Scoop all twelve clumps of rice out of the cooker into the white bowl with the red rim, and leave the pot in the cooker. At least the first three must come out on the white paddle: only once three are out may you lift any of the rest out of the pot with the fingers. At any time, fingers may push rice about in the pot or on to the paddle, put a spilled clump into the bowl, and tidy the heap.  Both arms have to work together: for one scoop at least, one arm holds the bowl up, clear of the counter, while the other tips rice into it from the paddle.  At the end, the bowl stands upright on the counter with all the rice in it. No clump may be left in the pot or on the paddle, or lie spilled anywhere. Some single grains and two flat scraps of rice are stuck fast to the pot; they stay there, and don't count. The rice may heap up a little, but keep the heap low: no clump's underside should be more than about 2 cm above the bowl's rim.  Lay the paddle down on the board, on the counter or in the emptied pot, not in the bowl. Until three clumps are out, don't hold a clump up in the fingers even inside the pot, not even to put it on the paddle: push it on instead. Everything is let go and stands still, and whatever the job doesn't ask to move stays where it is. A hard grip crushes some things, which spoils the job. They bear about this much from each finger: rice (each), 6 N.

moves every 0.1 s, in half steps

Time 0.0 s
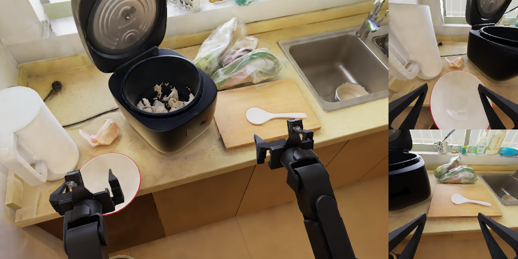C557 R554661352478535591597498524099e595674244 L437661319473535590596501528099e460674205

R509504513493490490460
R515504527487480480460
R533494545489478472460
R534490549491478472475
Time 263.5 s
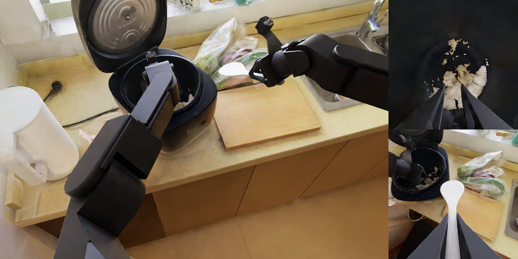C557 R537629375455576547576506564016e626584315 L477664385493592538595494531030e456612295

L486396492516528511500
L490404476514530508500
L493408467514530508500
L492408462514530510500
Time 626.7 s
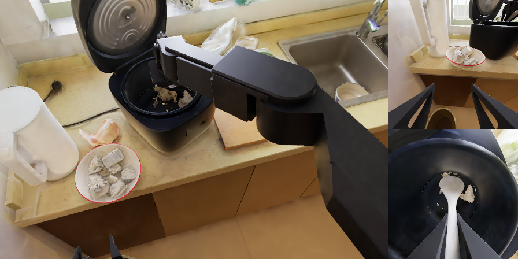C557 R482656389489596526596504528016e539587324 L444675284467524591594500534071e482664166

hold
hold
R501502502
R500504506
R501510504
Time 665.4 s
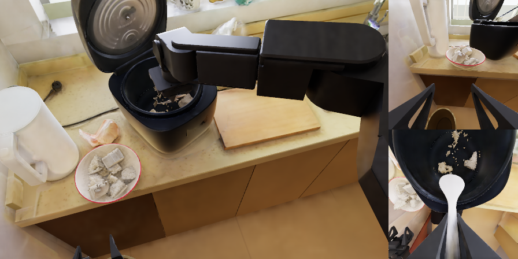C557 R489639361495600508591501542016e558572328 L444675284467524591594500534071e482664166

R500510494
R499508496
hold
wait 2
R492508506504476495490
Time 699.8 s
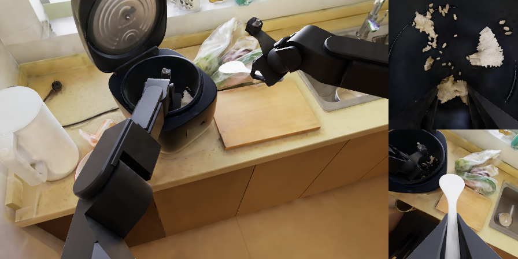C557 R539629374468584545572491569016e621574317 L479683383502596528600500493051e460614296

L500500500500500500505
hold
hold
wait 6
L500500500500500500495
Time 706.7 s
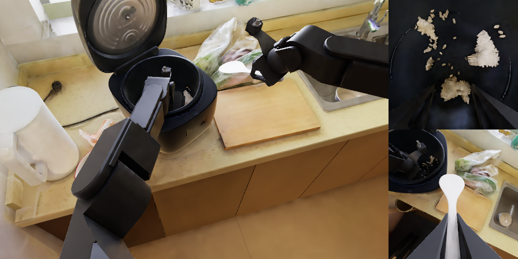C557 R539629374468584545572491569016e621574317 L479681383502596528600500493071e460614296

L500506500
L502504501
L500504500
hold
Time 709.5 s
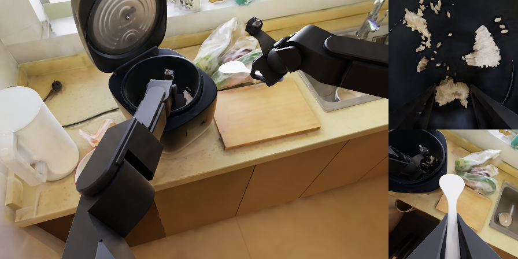C557 R539629374468584545572491569016e621574317 L481684382503596527600499493066e462614297

L492500500
L496500501
L496500501
hold
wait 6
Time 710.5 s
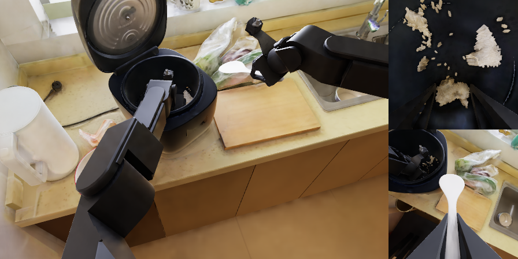C557 R539629374468584545572491569016e621574317 L481684382503596527600499493066e462614297

hold
L500498500500500500495
L500498500500500500495
hold
hold
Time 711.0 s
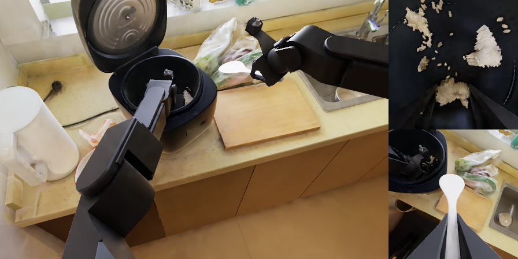C557 R539629374468584545572491569016e621574317 L481684382503596527600499493061e462614297

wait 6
L498500499500500500505
L498500499500500500505
hold
hold
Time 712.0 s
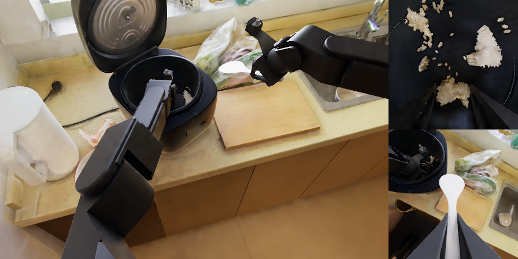C557 R539629374468584545572491569016e621574317 L480684382503596527600499493064e462614297

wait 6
L500500500500500500495
L500502500500500500495
L500500500500500500495
hold
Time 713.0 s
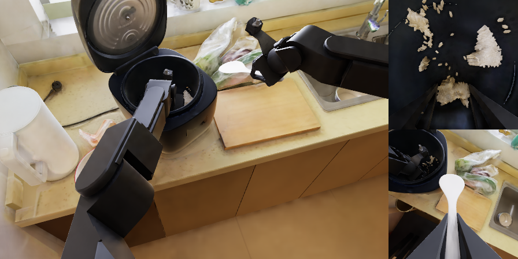C557 R539629374468584545572491569016e621574317 L480684382503596527600499493059e462614297

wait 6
L500500500500500500506
L500500500500500500506
hold
hold
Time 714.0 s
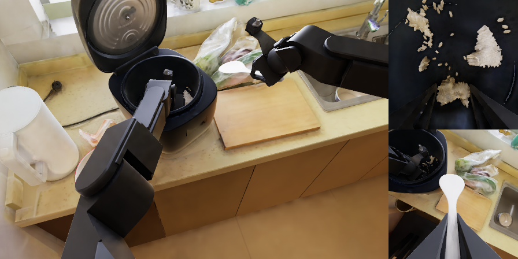C557 R539629374468584545572491569016e621574317 L480684382503596527600499493063e462614297

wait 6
L500502500500500500495
L500500500500500500495
L500500500499500502495
hold
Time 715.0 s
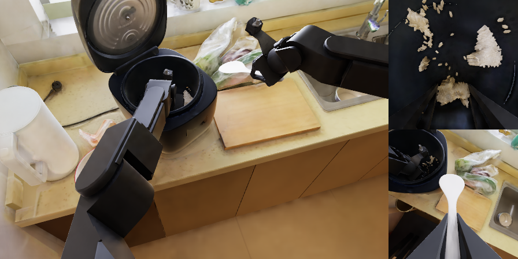C557 R539629374468584545572491569016e621574317 L480684382503596527600499493057e462614297

hold
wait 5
L500500500500500500505
L500500500500500500505
hold
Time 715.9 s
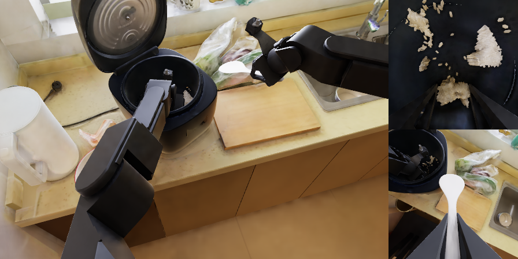C557 R539629374468584545572491569016e621574317 L480684382503596527600499493061e462613297

hold
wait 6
L500500500500500500495
L500500500500500500495
hold
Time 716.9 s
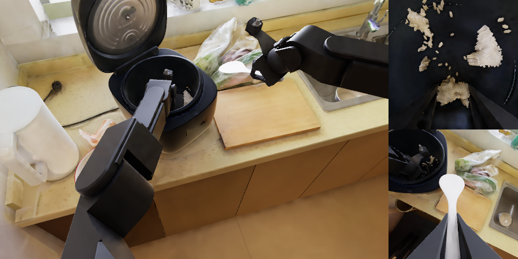C557 R539629374468584545572491569016e621574317 L480684382502596527600499493056e462613297

hold
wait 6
L500500500500500500506
L500500500500500500506
hold
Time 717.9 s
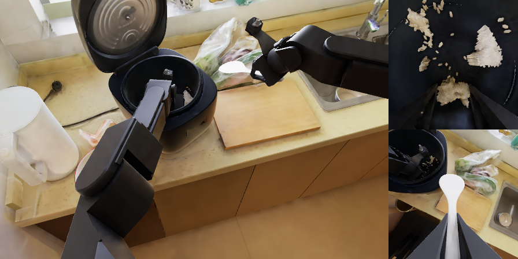C557 R539629374468584545572491569016e621574317 L480684382502596527600499493060e462613297

hold
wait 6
L500500500500500500495
L500500500500500500495
L500500500500500500495
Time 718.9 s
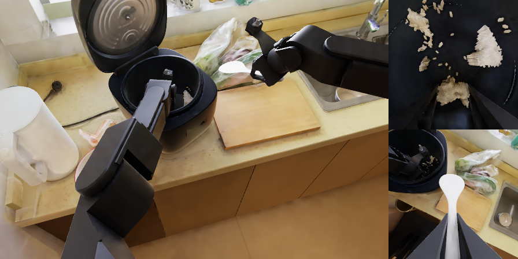C557 R539629374468584545572491569016e621574317 L480684382502596527600499493055e462613297

hold
hold
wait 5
L500500500500500500506
L500500500500500500506
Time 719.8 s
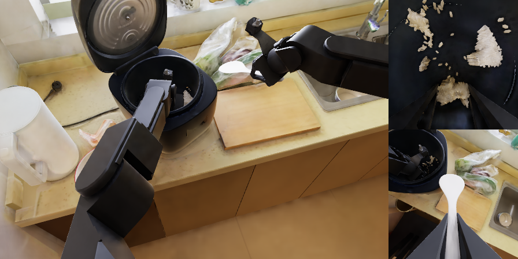C557 R539629374468584545572491569016e621574317 L480684382502596527600499493057e462613297

hold
hold
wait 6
L500500500500500500495
L500500500500500500495
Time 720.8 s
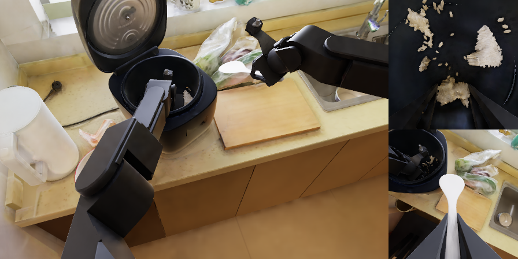C557 R539629374468584545572491569016e621574317 L480684382502596527600499493056e462613297

L500500500500500500495
hold
hold
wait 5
L502500501500500500505
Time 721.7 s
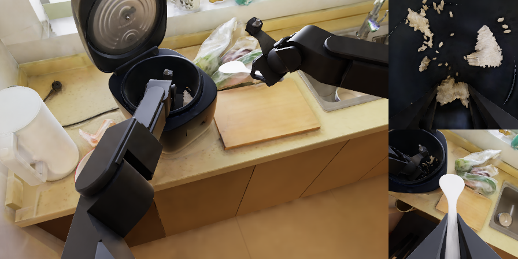C557 R539629374468584545572491569016e621574317 L480684382502596527600499493054e462613297

L500500500500500500505
hold
hold
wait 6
L502500501500500500495
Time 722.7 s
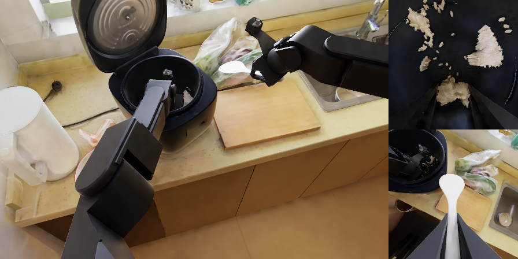C557 R539629374468584545572491569016e621574317 L480684382502596527600500493056e462613297

L502500501500500500495
L502500501500500500495
hold
hold
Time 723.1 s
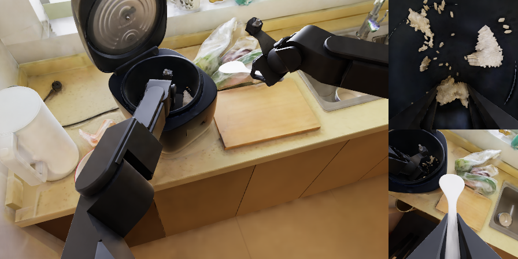C557 R539629374468584545572491569016e621574317 L480684382502596527600500493052e462613297

hold
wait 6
L502498499
L502496499
L502492501
